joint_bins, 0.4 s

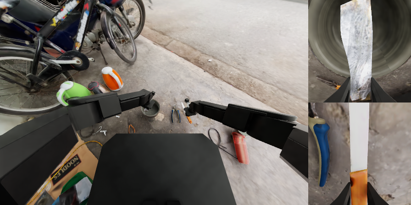R joints -35 32 80 -60 -71 -17 49, 487 -255 58, -1 3 -100, 23 -97 -3, 21. L joints 43 -17 -84 67 62 24 -68, 514 85 132, -8 3 -100, -50 -87 1, 26. Torso joints 329. Base. Camera 217 24 752, 49 1 -87, 0 -100 -1

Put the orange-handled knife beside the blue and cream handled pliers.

120 119 141 145 140 158 126 24 128 134 127 117 128 125 132 32 128 128 128 128
